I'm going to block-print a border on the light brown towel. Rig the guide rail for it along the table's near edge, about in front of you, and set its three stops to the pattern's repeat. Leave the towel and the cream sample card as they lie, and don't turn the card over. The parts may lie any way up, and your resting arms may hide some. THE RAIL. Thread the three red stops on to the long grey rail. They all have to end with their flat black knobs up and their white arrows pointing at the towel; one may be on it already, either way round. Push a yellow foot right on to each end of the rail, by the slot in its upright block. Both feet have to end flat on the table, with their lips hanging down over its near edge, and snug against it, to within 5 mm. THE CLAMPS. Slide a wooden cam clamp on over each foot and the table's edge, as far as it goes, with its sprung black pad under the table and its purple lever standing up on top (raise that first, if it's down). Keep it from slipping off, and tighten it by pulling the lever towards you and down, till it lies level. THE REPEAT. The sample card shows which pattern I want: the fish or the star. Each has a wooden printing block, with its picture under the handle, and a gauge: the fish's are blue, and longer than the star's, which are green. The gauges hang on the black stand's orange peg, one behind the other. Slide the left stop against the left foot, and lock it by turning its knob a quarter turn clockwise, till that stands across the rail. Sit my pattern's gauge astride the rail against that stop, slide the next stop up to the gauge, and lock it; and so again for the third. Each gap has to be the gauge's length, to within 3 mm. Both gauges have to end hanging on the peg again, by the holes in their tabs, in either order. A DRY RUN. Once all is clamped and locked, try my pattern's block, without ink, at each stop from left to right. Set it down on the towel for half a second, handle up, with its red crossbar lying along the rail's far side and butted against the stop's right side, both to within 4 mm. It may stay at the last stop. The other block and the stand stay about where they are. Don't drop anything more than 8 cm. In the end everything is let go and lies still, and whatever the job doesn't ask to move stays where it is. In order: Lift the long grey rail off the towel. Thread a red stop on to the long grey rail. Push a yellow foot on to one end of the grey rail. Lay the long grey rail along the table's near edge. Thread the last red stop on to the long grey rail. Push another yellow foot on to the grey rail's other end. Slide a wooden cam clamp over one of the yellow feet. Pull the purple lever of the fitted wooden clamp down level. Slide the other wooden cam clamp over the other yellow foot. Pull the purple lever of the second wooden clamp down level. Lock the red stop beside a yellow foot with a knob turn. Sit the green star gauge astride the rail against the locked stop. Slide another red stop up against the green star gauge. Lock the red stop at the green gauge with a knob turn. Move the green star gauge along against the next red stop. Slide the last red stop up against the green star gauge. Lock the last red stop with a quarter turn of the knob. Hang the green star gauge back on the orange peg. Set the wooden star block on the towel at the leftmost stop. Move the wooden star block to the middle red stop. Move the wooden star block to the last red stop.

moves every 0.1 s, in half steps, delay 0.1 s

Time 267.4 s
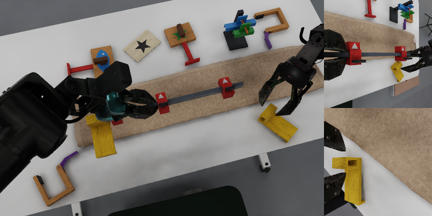C570 R579704326474587457573488432045e612599294 L496680320570569519525501403010e411619236

R501508496501500498460
R501504498501500498460
R503502499500500500465
R502500501500500500478
R502500501500500500478
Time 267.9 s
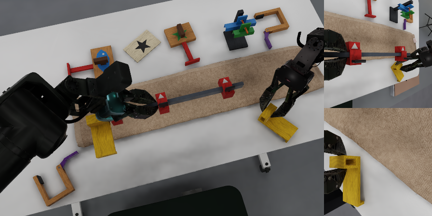C570 R578706324475587457573488433024e612599294 L496680320570569519525501403010e411619236

R502500501500500500477
R499472502500504500490
R494442504502508501490
R492424510504508501490
R481434519506518502490
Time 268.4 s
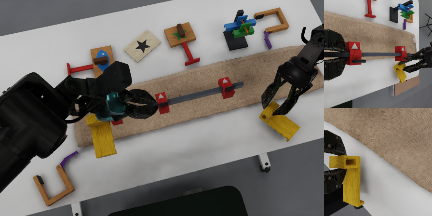C570 R578699324473587458570488430024e616594292 L496680320570569519525501403010e411619236

R470446528508530503490
R465452530507536504490
R465454530507536504490
R480472516506520502490
R483474513506516502490
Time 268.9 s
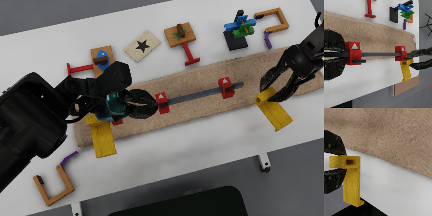C570 R571688331463588470551492414024e625583287 L496680320570569519525501403010e411619236

R482474517504522501490
R479470518503522503490
R485482512503512503490
R490486511504510501490
R490486511504512501490
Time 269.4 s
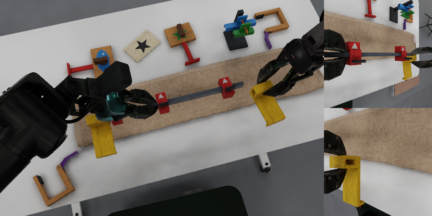C570 R567682334458588480537496407024e629579284 L496680320570569519525501403010e411619236

R487482513504510501490
R488484511502510501490
R488486511503508503490e510504491
R490488509503508503490e510504491
R493490508502510501490
